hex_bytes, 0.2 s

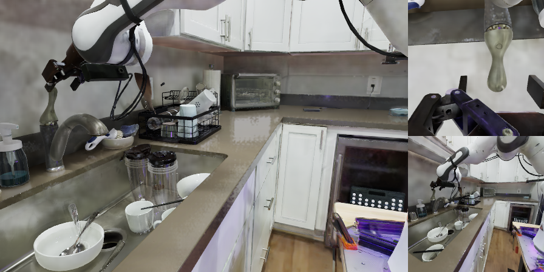R -406 53 771, -68 65 33, -45 -2 -89, 74. Camera 302, 0 24 97, 100 -1 0

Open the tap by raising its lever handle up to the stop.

8168097CA800800800261
